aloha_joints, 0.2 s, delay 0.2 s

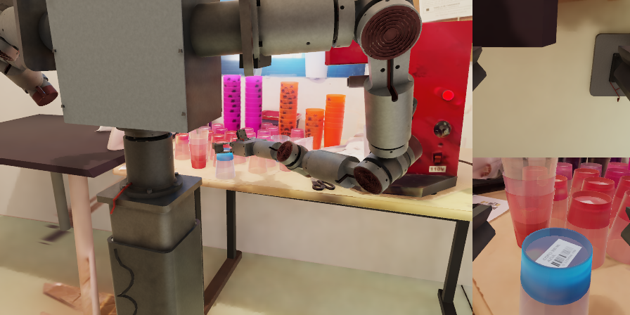R joints 117 -80 -129 -71 59 3 -34, 439 25 123, 64 76 -16, 77 -64 3, 81. L joints 36 47 -64 -114 -80 130 -69, 308 471 184, -3 1 -100, 0 -100 -1, 82. Camera -682 -428 456, 89 33 -30, 34 -94 -1
[0.628, 0.826, -1.124, -1.984, -1.405, 2.276, -1.212, 0.99, 2.043, -1.395, -2.257, -1.231, 1.033, 0.061, -0.593, 0.98]

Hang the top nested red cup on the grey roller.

[0.628, 0.826, -1.124, -1.984, -1.405, 2.276, -1.212, 0.99, 2.142, -1.505, -2.281, -1.090, 0.879, 0.022, -0.443, 1.00]
